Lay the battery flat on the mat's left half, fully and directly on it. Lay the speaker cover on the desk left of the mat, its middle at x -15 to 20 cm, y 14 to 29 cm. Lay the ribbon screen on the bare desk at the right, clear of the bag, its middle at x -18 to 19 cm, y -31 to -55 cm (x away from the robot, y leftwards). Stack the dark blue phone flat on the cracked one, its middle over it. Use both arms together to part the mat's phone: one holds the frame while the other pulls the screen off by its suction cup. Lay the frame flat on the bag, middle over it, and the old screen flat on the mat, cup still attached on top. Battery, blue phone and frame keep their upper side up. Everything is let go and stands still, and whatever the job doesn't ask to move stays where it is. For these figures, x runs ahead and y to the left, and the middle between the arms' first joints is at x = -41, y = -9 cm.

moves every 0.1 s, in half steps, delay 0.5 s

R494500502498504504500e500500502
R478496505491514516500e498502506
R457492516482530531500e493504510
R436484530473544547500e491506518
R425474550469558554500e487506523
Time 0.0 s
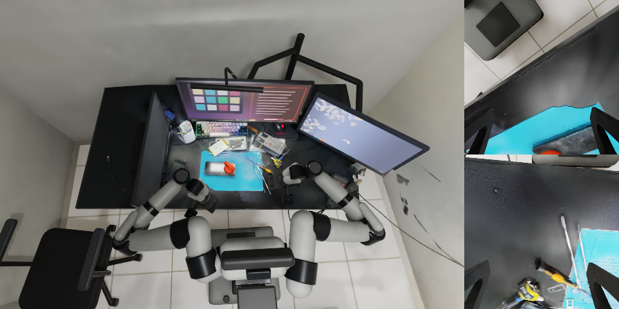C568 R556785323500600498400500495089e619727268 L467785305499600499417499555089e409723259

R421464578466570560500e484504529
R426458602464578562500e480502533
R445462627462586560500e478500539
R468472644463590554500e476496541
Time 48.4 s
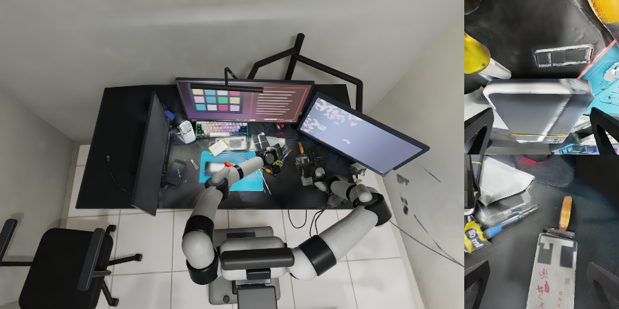C568 R589790357481571568596498529089e601683279 L543808377486591540406501465089e485725305

L502500498500500500481
L500490500
L502478500
L502468500
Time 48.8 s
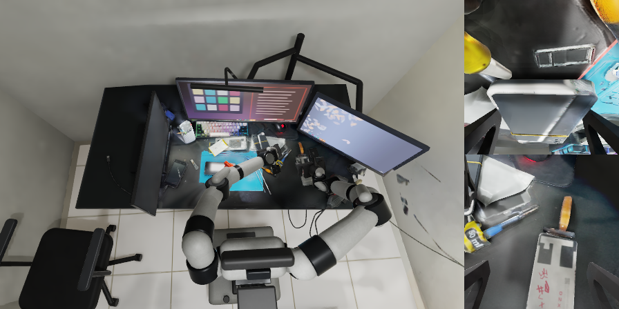C568 R589790357481571568596498529089e601683279 L543809377486591540406501465075e485725305

L500460504
L498460506
L496462506
L496468504
L498478504
L498486504
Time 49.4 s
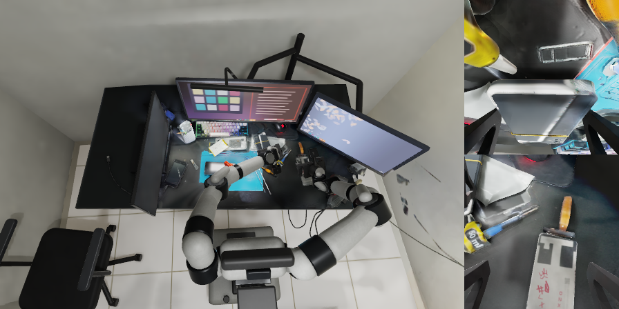C568 R589790357481571568596498529089e601683279 L544805376487591540406501467075e483723305

L498490504
L498490504
L500490504
L500490504
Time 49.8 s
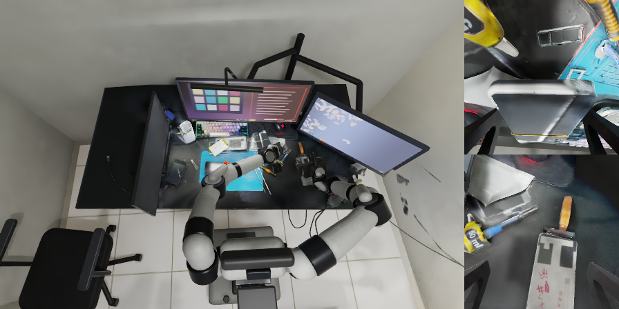C568 R589790357481571568596498529089e601683279 L544801376487591540406500467075e482721306

L502492504
L502494502
hold
hold
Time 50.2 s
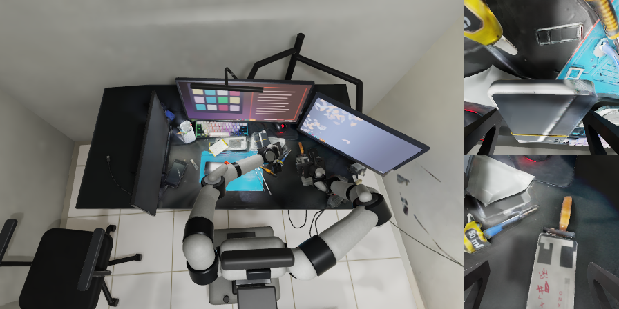C568 R589790357481571568596498529089e601683279 L543800376486591540406500467075e481721306

hold
hold
L492498504502502500490e492494502
L469490510506510502490e474480502
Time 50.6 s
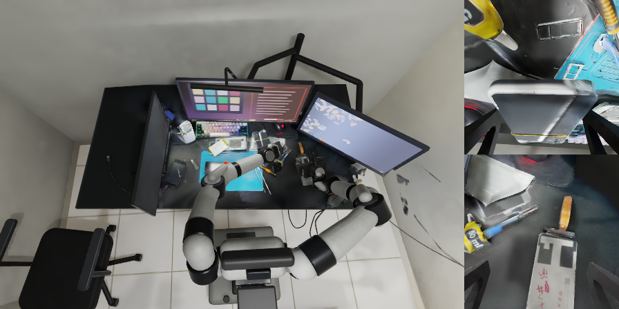C568 R589790357481571568596498529089e601683279 L543800376486590540406500467075e481720306

L437478516510518505490e448458503
L401470514512520509490e422436497
L367464506509520511490e407414489
L346458489506520508490e399398474
L329452472500514506490e398386456
L328448454496506502490e405384440
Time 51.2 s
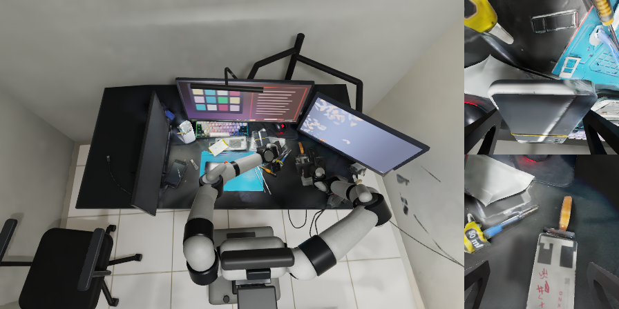C568 R589790357481571568596498529089e601683279 L539797377488589544404501472075e475715306

L345446439494500498490e418394427
L376450433492496494490e432410426
L411460441492496492490e452434435
L448472465496496494490e472460456
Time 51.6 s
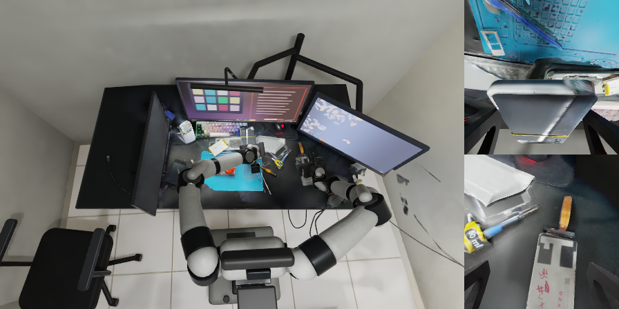C568 R589790357481571568596498529089e601683279 L512790373490587548401497486075e458698301

L479488485e489484481
L496500496
L500504496
L500504496
